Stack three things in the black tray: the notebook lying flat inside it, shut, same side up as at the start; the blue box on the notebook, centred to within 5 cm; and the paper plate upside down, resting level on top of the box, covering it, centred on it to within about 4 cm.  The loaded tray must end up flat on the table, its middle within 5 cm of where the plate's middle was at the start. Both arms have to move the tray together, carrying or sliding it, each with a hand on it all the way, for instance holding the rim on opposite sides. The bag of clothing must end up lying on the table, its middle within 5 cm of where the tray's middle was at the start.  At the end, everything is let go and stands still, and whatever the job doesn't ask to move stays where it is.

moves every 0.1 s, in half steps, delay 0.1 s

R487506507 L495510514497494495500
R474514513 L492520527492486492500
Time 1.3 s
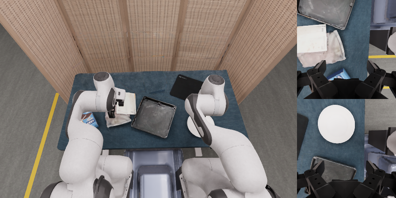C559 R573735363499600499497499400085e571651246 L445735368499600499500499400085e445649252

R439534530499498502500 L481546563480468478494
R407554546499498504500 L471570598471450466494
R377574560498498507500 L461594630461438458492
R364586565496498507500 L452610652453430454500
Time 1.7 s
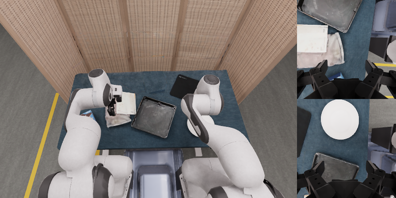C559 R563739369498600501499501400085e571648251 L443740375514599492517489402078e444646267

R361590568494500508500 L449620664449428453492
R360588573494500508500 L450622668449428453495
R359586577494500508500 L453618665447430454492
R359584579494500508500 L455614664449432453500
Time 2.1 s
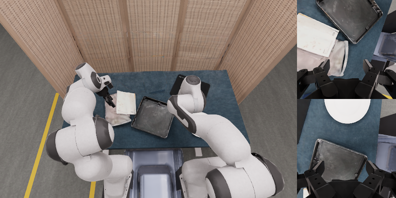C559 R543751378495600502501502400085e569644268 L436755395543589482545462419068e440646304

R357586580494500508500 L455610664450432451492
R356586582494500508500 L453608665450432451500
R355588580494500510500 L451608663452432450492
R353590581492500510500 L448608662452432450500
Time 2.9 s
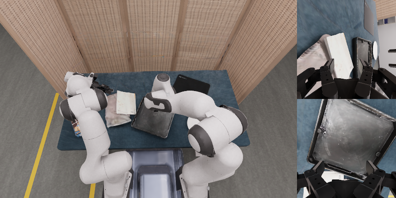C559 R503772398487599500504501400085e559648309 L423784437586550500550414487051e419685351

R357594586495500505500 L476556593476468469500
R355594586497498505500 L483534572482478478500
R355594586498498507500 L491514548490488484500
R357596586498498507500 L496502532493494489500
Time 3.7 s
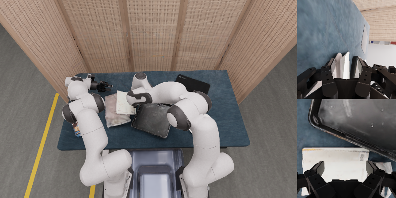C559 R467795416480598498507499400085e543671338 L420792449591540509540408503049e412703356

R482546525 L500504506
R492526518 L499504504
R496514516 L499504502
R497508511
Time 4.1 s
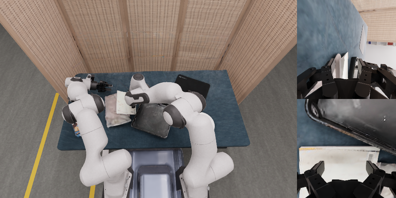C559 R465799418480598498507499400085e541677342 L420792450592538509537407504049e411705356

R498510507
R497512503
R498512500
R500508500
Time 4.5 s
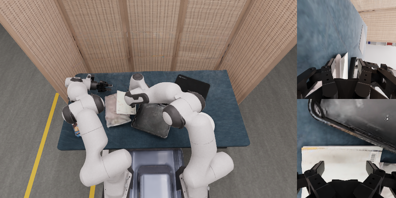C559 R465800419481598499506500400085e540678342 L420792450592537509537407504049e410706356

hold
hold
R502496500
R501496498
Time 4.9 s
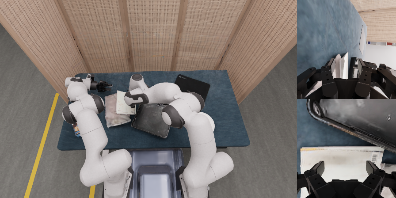C559 R465801420482598498506499400085e539679342 L420792450592537509537407504049e410706356

R501498498
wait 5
R501514498501500504500 L510512498
R501532498 L518522499
R501544498503500505500 L527534499
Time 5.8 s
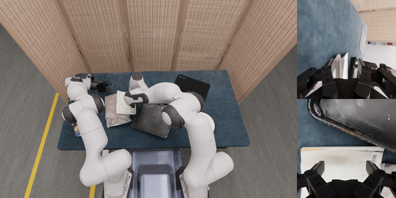C559 R465801419482598498506499400085e539679343 L420792450592537509537407505049e411706357

R501554498503500505500 L532544502
R500550500503500505500 L531548507
R500544502503498505500 L529548507
R501534504503498505500 L520540507
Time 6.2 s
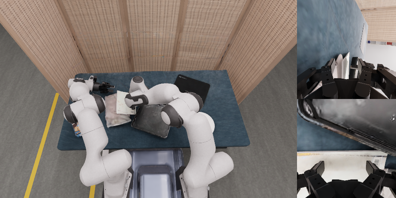C559 R465808418481598498505499400085e539682344 L425797449593537507537407506049e412707357

R500530506505498505500 L515532509505498503500
R500522506505498505500 L509522502505498503500
R500522506505498505500 L505514497507498502500
R501522506503498503500 L505510486507498502500
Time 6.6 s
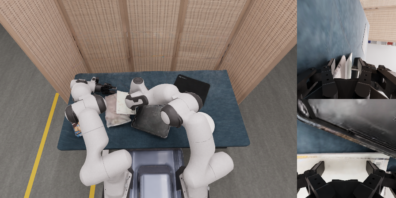C559 R465809419481598498505499400085e538683345 L427800449593537507537407507049e413708358

R501522506503498503500 L507508478507498502500
R501522506503498503500 L509504469507496502500
R501522506503498503500 L511500462505496503500
R501520506 L513500453
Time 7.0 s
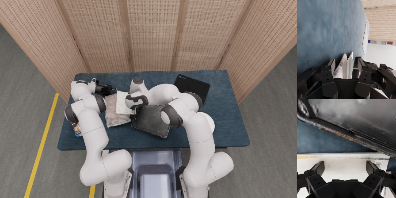C559 R465809419481598498505499400085e538683345 L427801447593537508536407506049e413706358

R501520506 L516500449
R501520506 L517500446
R501520504 L517500444
R501520504 L523498461
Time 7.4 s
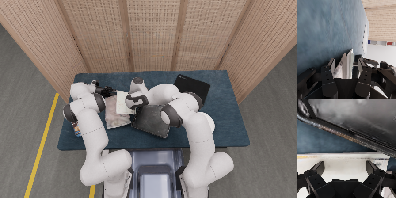C559 R465809419481598498505499400085e538683345 L428801442593537509536407506049e413702357

R501520504 L530498478
R501520504 L535496493
R501520504 L538494505
R501520504 L538492513
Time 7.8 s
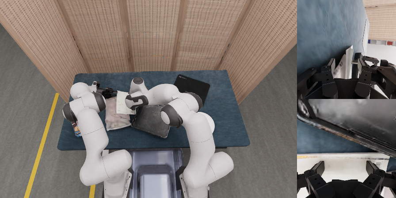C559 R465809419481598498505499400085e538683345 L431801441593537508536407506049e415699356

R501520504 L537492517
R501502504 L536492520
R503482503 L532494521
R516448496 L521494517501496504476
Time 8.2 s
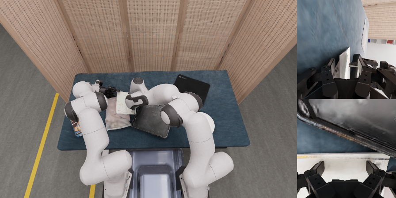C559 R465809419481598498505499400085e539682344 L437800443593536507536407504049e417699357

R528414487 L512494514501496504476
R554388468502498500500 L502494510501496504460
R579372445500500498500 L498492507501496504465
R602368421497500495500 L498488507501496504475
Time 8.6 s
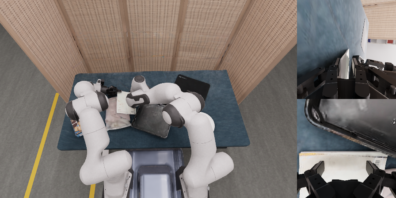C559 R469801420480598501505502400085e542676341 L438800444593537507536407504015e418698357

R618374404496500493500 L500486506501496504485
R626378394494500493500 L495472503501496504493
R629384389494500493500 L491464498499496504494
R630386387496500493500 L485436491499496504494
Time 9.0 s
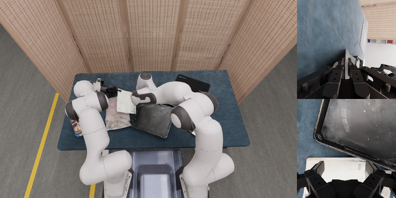C559 R484785412484599501504501400085e550661329 L438797445593537508536407504006e418696357

R631388388496500493500 L478410485
R628388387496502493500 L477406481
R627390389496502493500 L477412475
R625392390499502494500 L485442473
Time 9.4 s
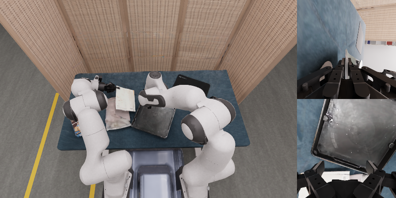C559 R501771401488599500503500400085e558650312 L436786445592537510537407504006e418690354

R625394392499502494500 L493468473
R607408403 L498488476
R592422415499500496500 L501496479
R559450433 L499498482
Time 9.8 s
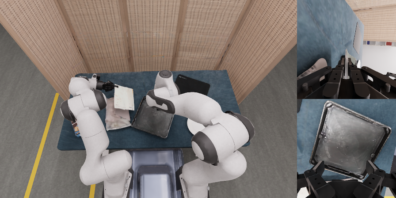C559 R517758392492600500502500400085e563644295 L435783444592537510537407504006e418686352

R533472450 L498496484
R515488461 L497492488
R509496469 L498492492
R506496474 L497494495
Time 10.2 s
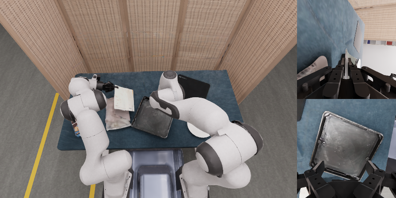C559 R520755388493600501502501400085e565642287 L435783442592538509538408504006e418686352

R506494476 L500496498
R505492478 L500500498
R506492484
R504494491
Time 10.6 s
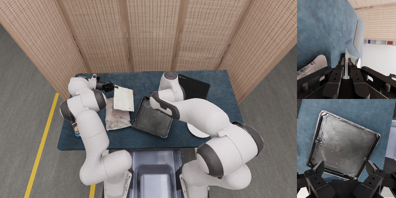C559 R520755386492600499502499400085e565642286 L435782442592538509538408505006e419685351

R503496497
hold
hold
R499504502
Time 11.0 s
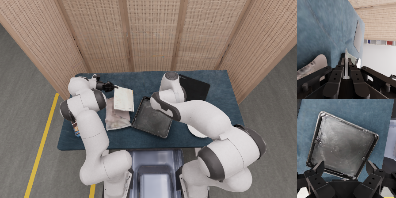C559 R521754385492600500502500400085e566642284 L435782442592538509538408505006e419685352

R499504502
R497504503
R497502503
R497502503
R497502503
R497502503
R497502503 L514502498500502500494
R497502503 L529502493500506500494
R497502503 L570502476500512502494
R497500503 L606502461500518502494
R497498505 L638502449503522503494
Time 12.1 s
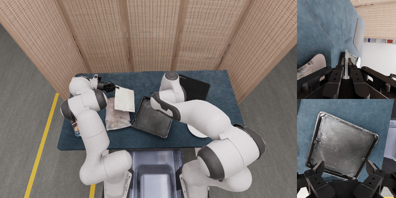C559 R521755385492600499502499400085e566642284 L441782440592538505538407504006e421684352

R497498505 L652498441505524505494
R497498505 L655498438508524506494
R497498503 L653498434508524506494
L646500432508522506494
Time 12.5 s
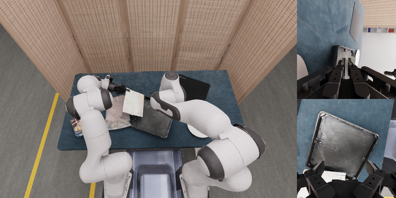C559 R521754385492600499502499400085e566642284 L464782433592537492538407499006e429679352

L641500431508522506494
L639502432508522506494
L640502434508524508494
L633506437508522508494
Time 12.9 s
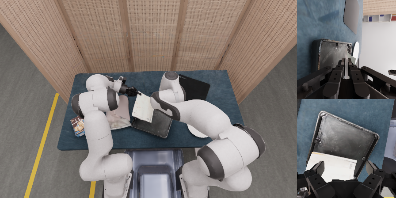C559 R521754385492600499502499400085e565642284 L487782424590538481538408494006e438675350

L625510441510522506494
L601524452510516506494
L577536460507514504494
L545552474507508504494
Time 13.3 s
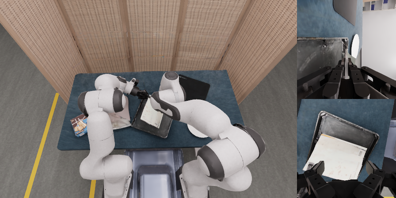C559 R521754385492600499502499400085e565642284 L505784416587540472539408489006e445674350

L521562486507504502494
L507564496507502502494
L502560500506500500494
L500546506507500504514
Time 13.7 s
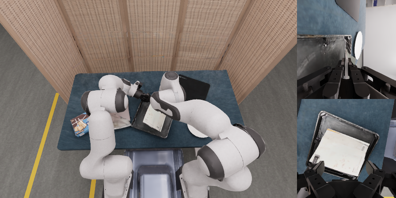C559 R521754385492600499502499400085e565642284 L508791413586541470540409488006e447676351

L497534511510500506500
L493526514512502514509
L491524515516502521500
L493528514518502529504
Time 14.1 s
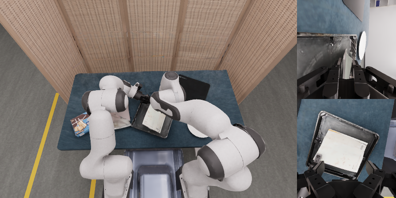C559 R521754385492600499502499400085e565642284 L506795414584546472544411487015e447677352

L496530509520502536508
L499532502518502539511
L497534497516502539506
L496528493515500533505
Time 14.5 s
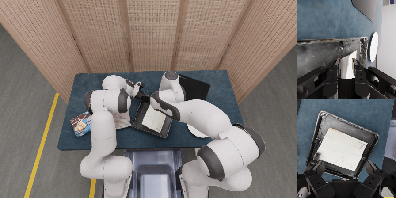C559 R521754385492600499502499400085e565642284 L506800416576560475557420480028e451675350

L492522492511500526500
L490514492507500519500
L488508493505500513500
L488506495504500509500
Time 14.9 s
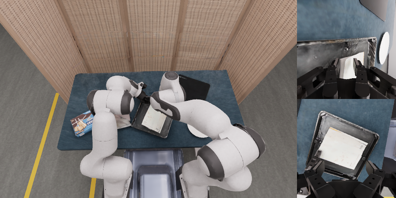C559 R521754385492600499502499400085e565642284 L507802416570567477563426477030e454673349

L490504494504500507500
L490504494504500507500
L493504496504500507500
L495502495
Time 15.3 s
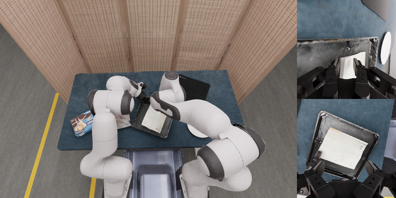C559 R521754385492600499502499400085e565642284 L506803416569569477565427476030e454673348

L499500496
hold
hold
hold
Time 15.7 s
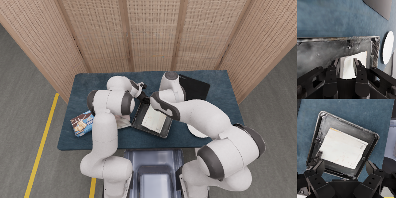C559 R521754385492600499502499400085e565642284 L506802415568570478566429475030e455672347

hold
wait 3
R494502501 L495498503
R488504501500500502500 L489494505
R470510504499500504500 L473480509
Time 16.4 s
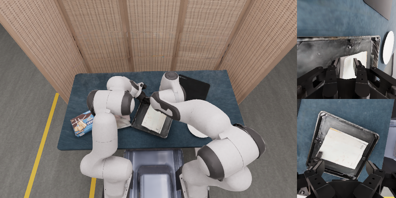C559 R520754385492600499502499400085e565642285 L505802415567571478566429476030e455671347

R452516504500500506500 L462466514
R427524506498500509490 L453430516
R407528509499500511490 L444400516
R393532511497498513487 L430390509501502496500
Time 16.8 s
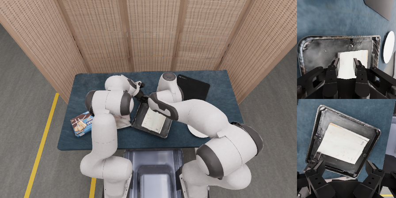C559 R513756385488599500502500400075e564643288 L499797417566572479567430475030e453668345

R388534512498498515495 L419390500505502497500
R386536514498498515491 L400412480510504499500
R387536516498500515495 L386434459515506500500
R387536516498500515489 L369460438519510503495
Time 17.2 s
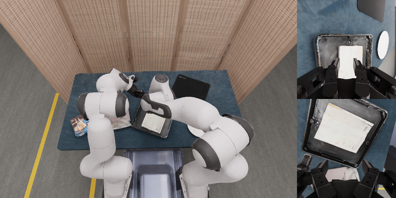C559 R498761386482598500503500400066e561644295 L485783419565574482568433472030e448661337

R387536516498500515493 L357476425526512504495
R387538516497498513489 L351486418528512505494
R386538514497498513495 L347490419533512506500
R384538515498500515491 L348492421533512506495
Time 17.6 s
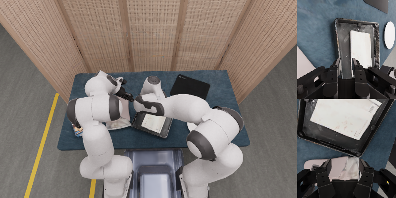C559 R482765388476597499503500400053e557647304 L461780409561578488569439461022e443654328

R384538515498500515495 L350490422535514508500
R385538517498500515490 L351490426535514508495
R385536517498498515494 L352490428535514508500
R383536517498498515491 L352490428535514508500
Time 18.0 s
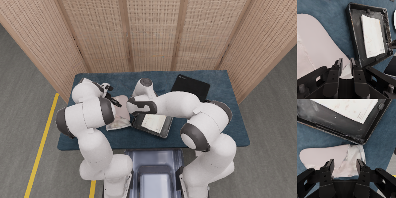C559 R467770389469595499503500400042e552651313 L437780398557582497570449449016e438650319

R383538517498500515495 L350492431535514510500
R383538517498500515490 L350492431535514510495
R382540515498500515494 L351492433535514510495
R381540518498498515490 L349494433534514510494
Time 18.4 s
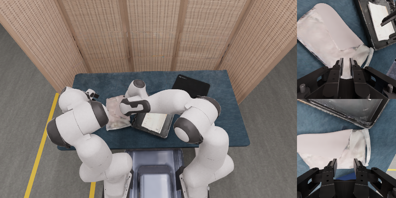C559 R451774390463593498504500400031e546657322 L413779388553584508569462439011e433648312

R381540518498498515495 L349494435534514510500
R381540518498498515490 L347496436534514512495
R379540518500500515495 L348496437534516512500
R379540518500500515489 L345494440534516512495
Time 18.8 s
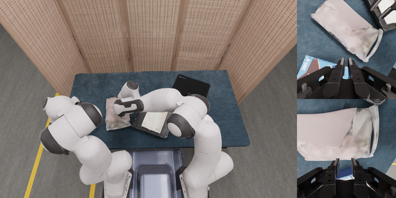C559 R436779391456590497504499400022e539665329 L390778377549585519568476430006e429647307

R379540518500500515494 L342494445534516510500
R379540518500498515489 L345502449531516509500
R379540520500498515495 L348512454529514507500
R379540520502498514491 L360534461524512504500
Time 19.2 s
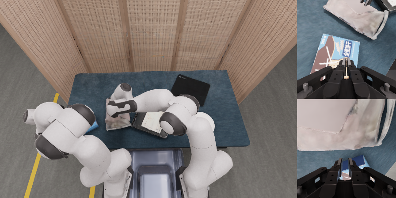C559 R420783392450587496505498400009e532674334 L368777366544585529565492425003e423649307

R381542520502498514495 L374552466521512501500
R391538519501498512492 L397568475516510500490
R404536518502498510500 L415578480512508497497
R426528517504500507500 L438568491508506498497
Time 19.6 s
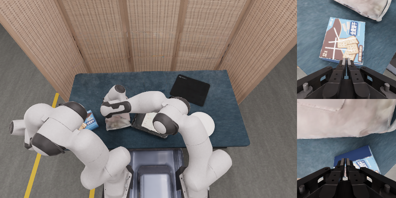C559 R406787393445583495505497400002e525684337 L353783358543584534563499422001e415653311

R444522516503500505500 L453556502507506496500
R464516513 L468534512507506496500
R476512512 L477518516510504498500
R484508508 L482508519510502498499
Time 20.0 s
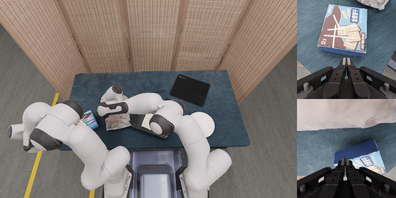C559 R401789394443582495504497400002e522690338 L349789356544584532562498422001e410657316

R487508505 L486504518510502498499
R488508501506496499498 L487504516510502498499
R488508501504496499498 L487506516510502498499
R490510501 L488508511508502498499
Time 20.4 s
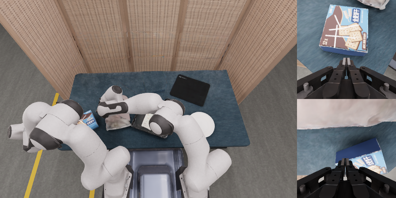C559 R400789395442582496505498400002e522691338 L348789357544583534562499421001e409658317

R494508501 L492508508
R499506502 L495506505
L499502504
R503498503
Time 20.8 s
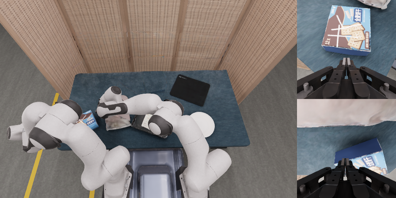C559 R399790395442582496506499400002e521692338 L347790358545582535561501421001e407660317

hold
L502496500
L501496498
L501496498
